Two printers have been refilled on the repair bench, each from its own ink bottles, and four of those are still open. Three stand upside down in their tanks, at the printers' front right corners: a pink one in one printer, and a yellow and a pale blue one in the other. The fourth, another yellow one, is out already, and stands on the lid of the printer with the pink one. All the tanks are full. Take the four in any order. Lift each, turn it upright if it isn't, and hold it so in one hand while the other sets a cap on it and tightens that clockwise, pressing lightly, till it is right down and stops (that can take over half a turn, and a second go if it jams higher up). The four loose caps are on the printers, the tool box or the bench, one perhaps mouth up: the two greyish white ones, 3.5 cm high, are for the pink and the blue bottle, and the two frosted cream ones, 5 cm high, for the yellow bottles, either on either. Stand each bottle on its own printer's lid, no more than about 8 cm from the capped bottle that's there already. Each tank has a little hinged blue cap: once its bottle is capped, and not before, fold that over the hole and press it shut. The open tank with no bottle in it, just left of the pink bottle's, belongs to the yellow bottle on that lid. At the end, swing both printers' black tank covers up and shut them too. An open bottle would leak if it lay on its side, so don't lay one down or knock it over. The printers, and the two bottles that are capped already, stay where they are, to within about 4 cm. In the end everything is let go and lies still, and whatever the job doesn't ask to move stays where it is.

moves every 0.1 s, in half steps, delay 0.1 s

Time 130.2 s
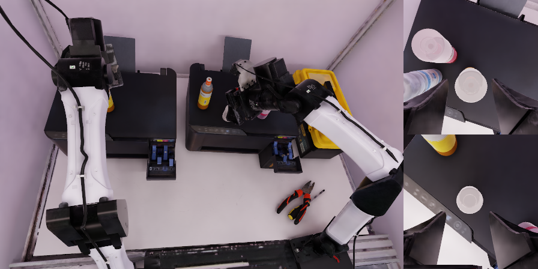C559 R547645353458577548575500566062 L448627357472566569592499539058

L555412479536526500500
L590408505550542497500
L621416530560558495500
L647452555558570493500
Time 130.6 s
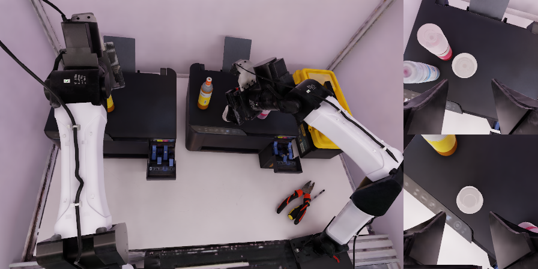C559 R547645353458577548575500566062 L454617352479556580595493530058

L663486570555576491500
L665522570550580493500
L663544562548582492500
L662552538552582495500
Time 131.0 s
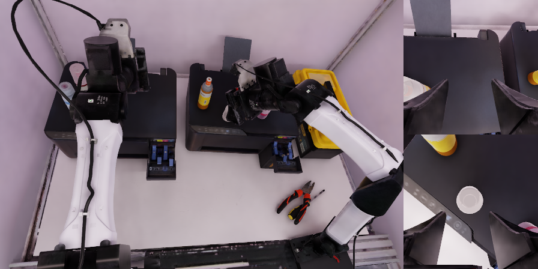C559 R547645353458577548575500566062 L474620360510539591599484496058

L661544520558584495500
L659546494558582497500
L656546472556580497500
L638546467552570499500
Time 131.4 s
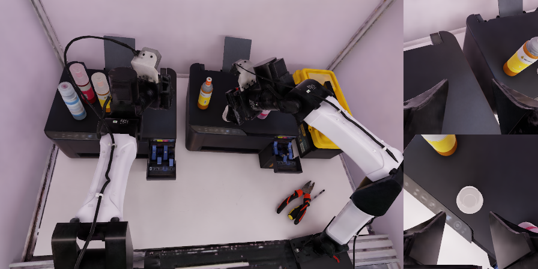C559 R547645353458577548575500566062 L494634362543522587590484459058

L622548468548560500500
L597544485542544502500
L576540494536534504500
L554538501524522503500
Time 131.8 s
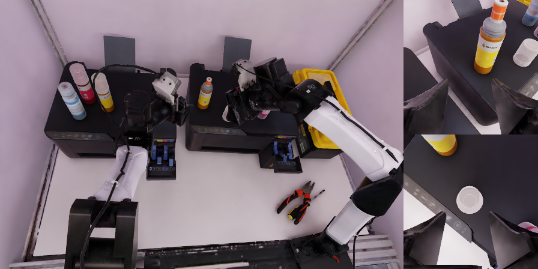C559 R547644353458576548575500566062 L510642359565507576576493436058

L538542502512514503500
L528538497504510502500
L522534491500508502500
L521530489500508502500
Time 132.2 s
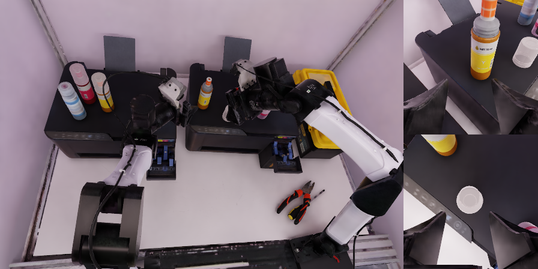C559 R547644353458576549575500566062 L513644361568501573573498432058

L521526487500506502500
L521528487498506502500
L521530487496506502500
L517530489496506502500
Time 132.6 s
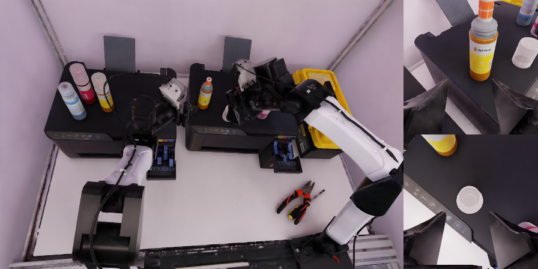C559 R547644353458576549575500566062 L514644361569500572572500431058

L510524493
L502514498
hold
L500496500
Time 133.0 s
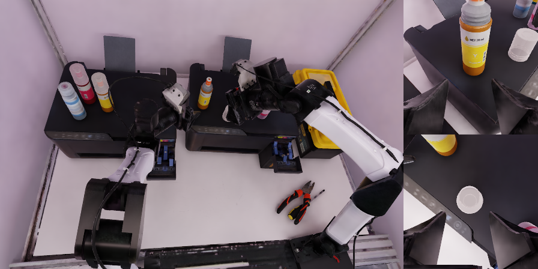C559 R547644353458576549575500566062 L516648360571502571571499429058

L500494500
L500496500
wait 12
R498502504 L508490506502502498500
R498502508 L517484511
R495508512 L529482519506506498500
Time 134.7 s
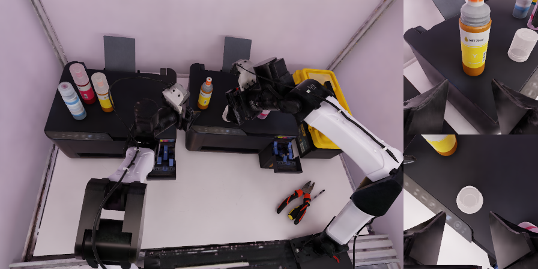C559 R547644353458576549575500566062 L516648360571502571571499429058

R493514518498502498500 L537480528506506498500
R489524521 L538486538506506498500
R485532527496502496500 L538494542506506498500
R483540529494502496500 L534498542504506498500
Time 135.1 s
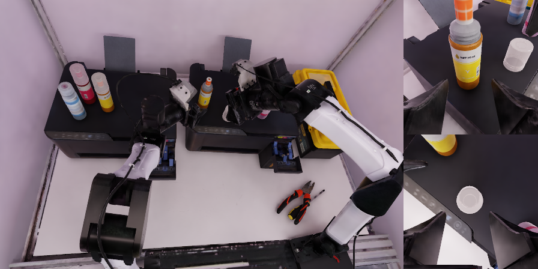C559 R547645353458577548575500566062 L522646362574500568568501426058

R480544531494502496500 L532498540504504498500
R485540527494502496500 L524496533
R487532525 L521496529504502498500
R489522521498502498489 L511500523502500498493
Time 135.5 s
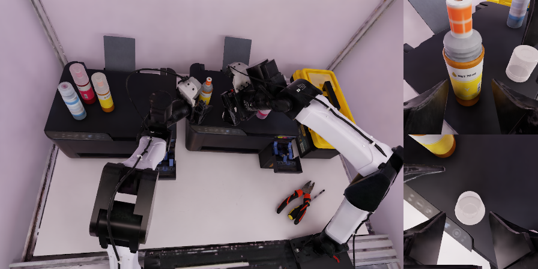C559 R546650355460579546575500566062 L527647366576499565565501424058

R491520520498502498489 L503506518500500498493
R493518518498502498485 L497502514500498498488
R493516518498502498492 L497498512502498498492
R493516518498502498495 L497494512502498498494
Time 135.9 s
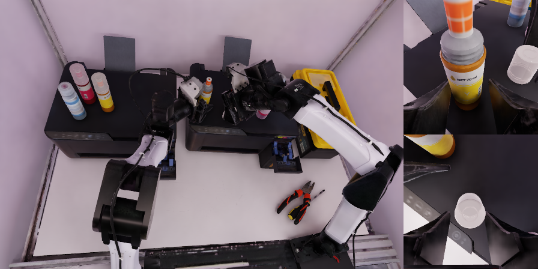C559 R545650355460579546575500566047 L528649368576500565565501424047

R493514518 L497494512
R493516518 L497494512
R495516514 L497494512
R500514506498500498460 L498494510502498498460
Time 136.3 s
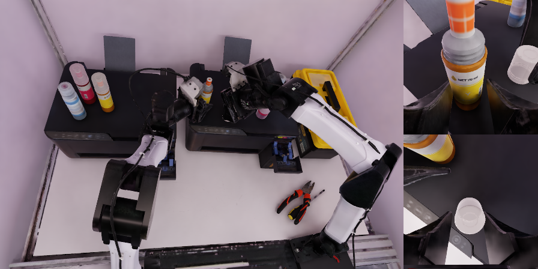C559 R544651357460579546575500566044 L528649368576500565565501424044

R502504502498500500460 L498494508500500498460
R502496500500500500465 L498496506500500500465
R502496500500500500465 L498496504500500500464
R502496500500500500465 L498496502500500500464
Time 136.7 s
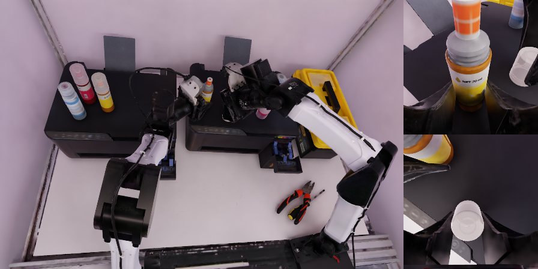C559 R544653358461580546575500566036 L528648369576499565565501424036

R500486498502500502490 L498486502502500500490
R500474500506500504490 L498474502506500498490
R500458500508500506490 L498462502508500498490
R500446500510500508490 L498448502512500499490
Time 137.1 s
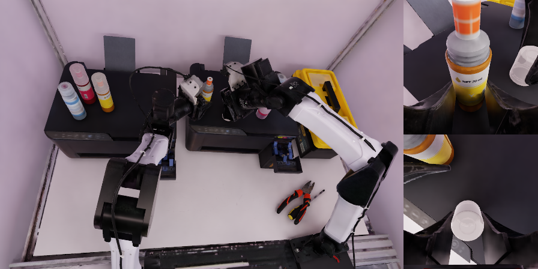C559 R544652358460579546575500566036 L528649369576500565565501424036

R500440498512500509490 L498436502516500497490
R504444494510500508490 L498426500518500497490
R506454492508500506490 L496426498518500497490
R506456490508500506490 L496428494518500497490
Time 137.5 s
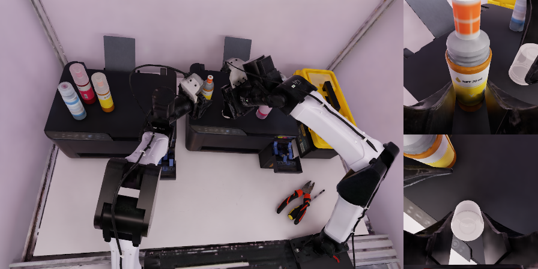C559 R543649359459578548575500566036 L528647370576499565565501424036

R506456490508500506490 L496432494516500497490
R506458490508500506490 L496436492516500497490
R506460492508500506490 L496436492516500497490
R506464492506500506490 L496436492516500497490
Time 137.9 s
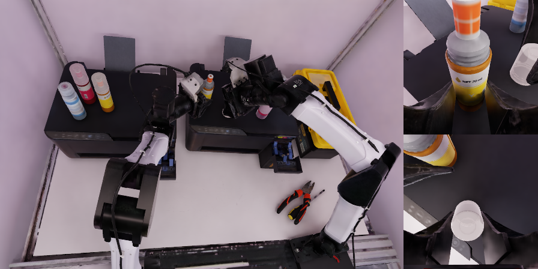C559 R543648359458577548575500566036 L528646370576498565565502424036

R504470492506500504490 L496436492516500497490
R502484494 L496436492516500497490
L496436492516500499490
R498514500 L498440494516500499490
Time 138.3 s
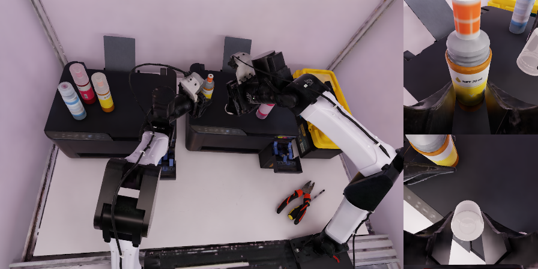C559 R544642358456574551575500566036 L528645370576498565565502424036

R498518500 L498456496512500499490
R498518500 L500480500508500500490
R498516500 L500506502
R498514500 L502520502
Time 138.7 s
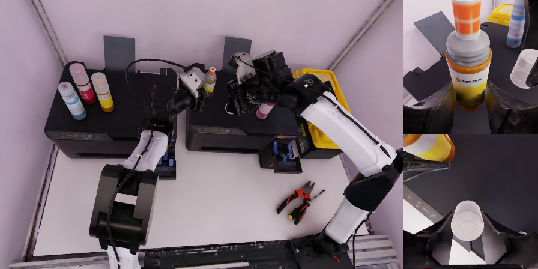C559 R544642357456574551575500566036 L528636369576492564565507424036

R498512502 L500520502
R498512502 L500520502
R498510502 L500520502
R498510502 L500518502
R498508502 L500518502
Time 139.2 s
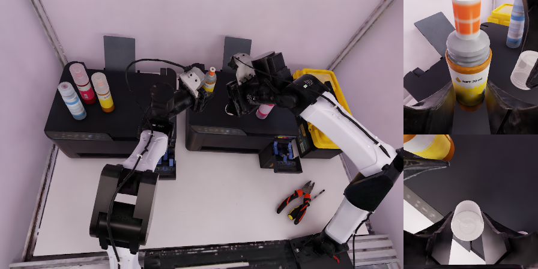C559 R544643357456574551575500566036 L528636369576491564565507424036

R498508502 L500518502
R498506502 L500518502
R498504502 L500518502
L500518502
L502516502
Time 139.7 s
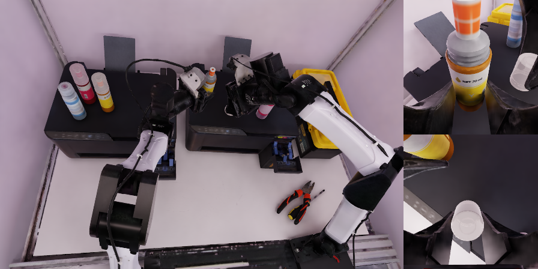C559 R544644358457575550575500566036 L528636369576492564565508424036

L502514502
L500512502
L500508500
L500502500
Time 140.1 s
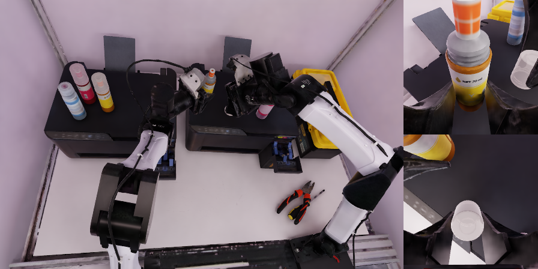C559 R544644358457575550575500566036 L528638369576493565565507424036

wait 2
R505500486498490496490 L495502488500502498490
R507502470496482492490 L489504475500504498490
R514498451495468486490 L486508455500508500490
R521496431495456482490 L481502437502512500490
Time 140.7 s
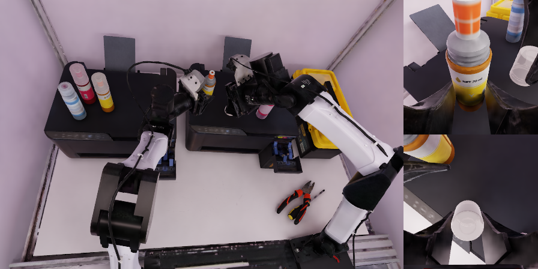C559 R544644357457575549574499567036 L528641368577495564564505423036

R528488413495446478490 L489480409510520499490
R533476402497438480490 L498454388518526499490
R533460394501432482490 L521434363526536497490
R533456392501430484490 L540438348526544497490
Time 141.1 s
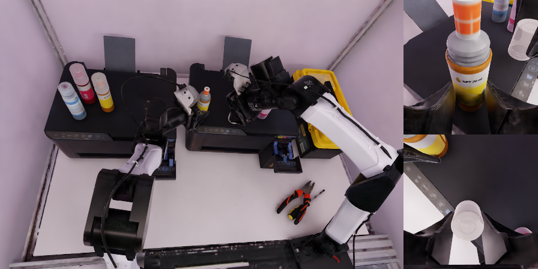C559 R547645350455581538560495580036 L526647356581498558558502419036

R532460389501430486490 L558450341528548497490
R528466389501428486490 L572464337524552499490
R526472387501428488490 L585478332522554499490
R522472387500428492490 L589490328518556499490
